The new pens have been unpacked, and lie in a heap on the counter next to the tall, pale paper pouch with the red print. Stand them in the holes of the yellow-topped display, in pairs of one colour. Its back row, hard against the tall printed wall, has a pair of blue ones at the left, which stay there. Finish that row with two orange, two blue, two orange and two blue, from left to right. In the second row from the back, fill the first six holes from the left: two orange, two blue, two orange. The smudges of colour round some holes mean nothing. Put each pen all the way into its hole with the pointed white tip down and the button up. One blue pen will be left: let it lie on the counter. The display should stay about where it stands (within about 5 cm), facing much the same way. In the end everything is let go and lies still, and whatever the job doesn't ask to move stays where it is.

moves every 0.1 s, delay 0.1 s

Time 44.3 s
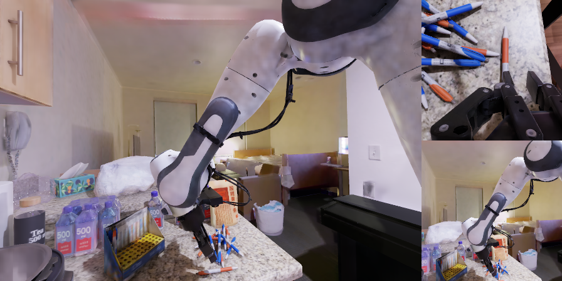C500 R501589370545589509524497403024e550455311

R480508503503503487500
R482508503503503489500
R484509503504502489500
R485509502504502489500
R485509501504502489500
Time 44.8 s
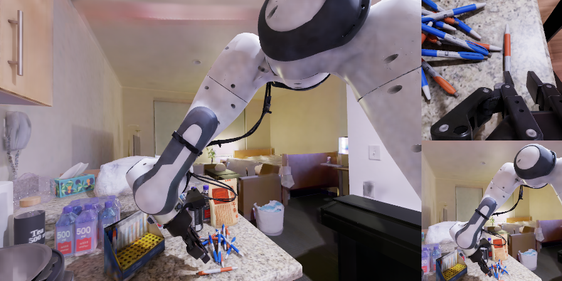C500 R496589370557581512524498403024e541460314

R484509500504502489500
R487509501503502491500
R489509502502502494500
R493508502502503496500
R495507503501503497500
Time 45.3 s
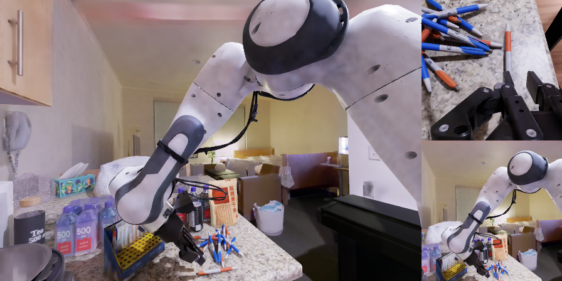C500 R493590369563576515524499403024e536465316

R496506502501503498500
R496506502501502498500
R496506501
R497505500
R498503500
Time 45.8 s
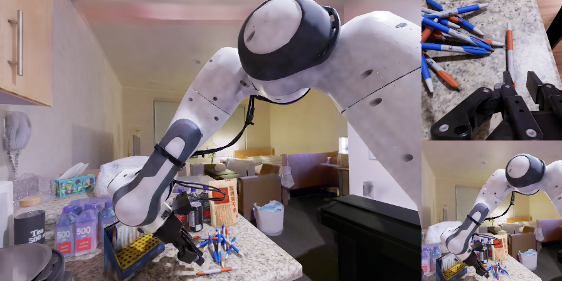C500 R493591370565575515523500403024e534466317

hold
hold
R500498499
R501498499
R501499499
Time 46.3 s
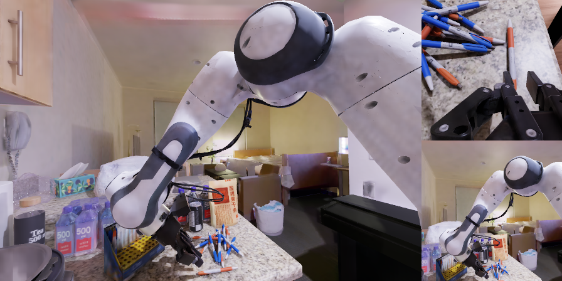C500 R492592370565574515522500402024e533468318

R501499499
R501499499
R501499499
R501499499
R501499499
R502507500
R504515500
R504516500
R503521501
R501523502
R500521503
R500521503
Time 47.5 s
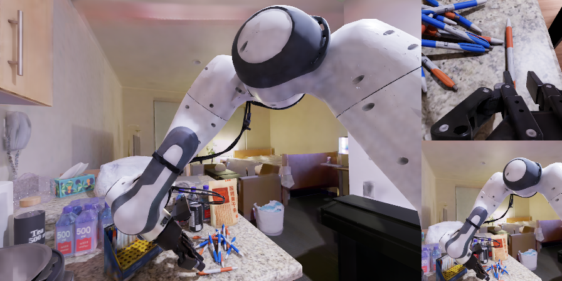C500 R493595369567573515523499403024e532469318

R501519504
R500517504
R501516504
R501516504
R501516504
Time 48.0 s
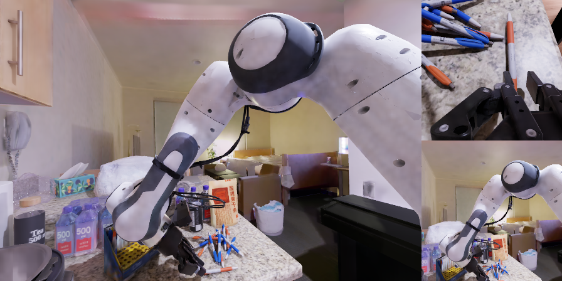C500 R494599369567573515523499403024e531470319

R500515504
R500514504
R500513504
R500512504
R500511504
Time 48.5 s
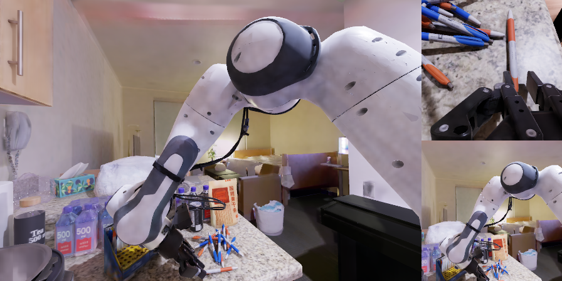C500 R494600370567573515523499403024e530471320

R500510504
R499510503500501503500
R500509503
R501506501
R501503501
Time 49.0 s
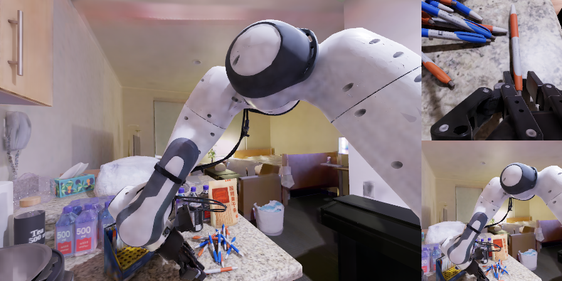C500 R494602370565574515522500403024e530472320

R501503500
R501503500
R501503500
R501503500
R501503500
R501503500
R501503500
R501503500
R501503500
R501503500500500501477
R501504500500500501477
R501502500500500501480
R501501500500500501490
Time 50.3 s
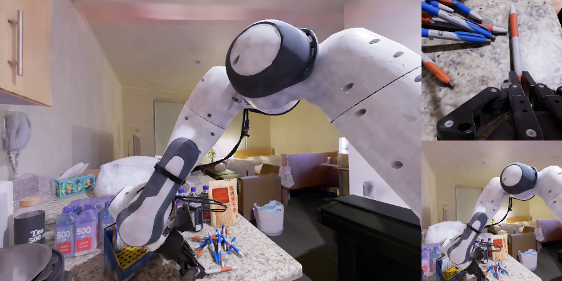C500 R494602370565574515522500403010e530472320

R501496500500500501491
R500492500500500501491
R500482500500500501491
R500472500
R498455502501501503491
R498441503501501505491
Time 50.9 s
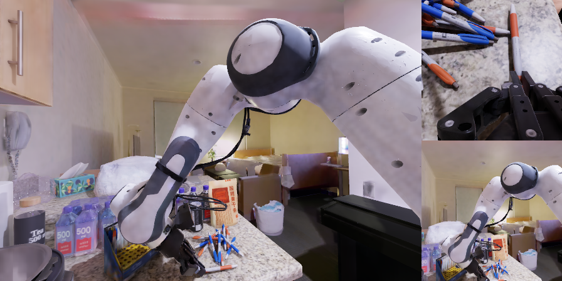C500 R493601372564575515522502402009e532470320

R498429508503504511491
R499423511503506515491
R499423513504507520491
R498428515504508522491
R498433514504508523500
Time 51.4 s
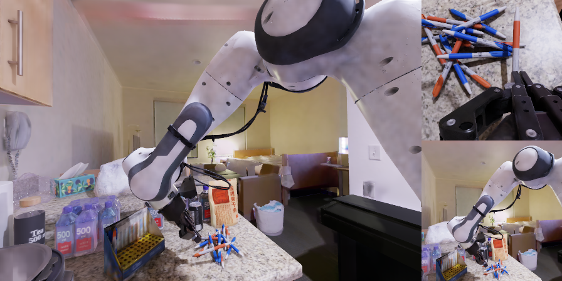C500 R490579380552584518513513402003e542460314

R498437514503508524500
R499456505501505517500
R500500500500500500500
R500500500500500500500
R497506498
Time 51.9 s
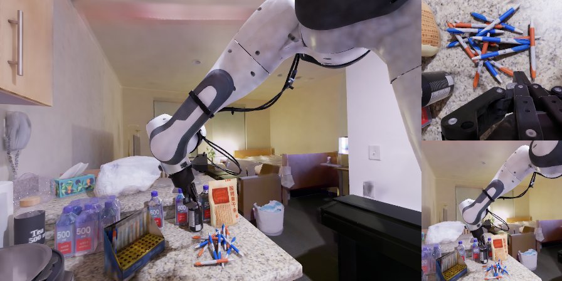C500 R490563388535592519502520402000e554452308

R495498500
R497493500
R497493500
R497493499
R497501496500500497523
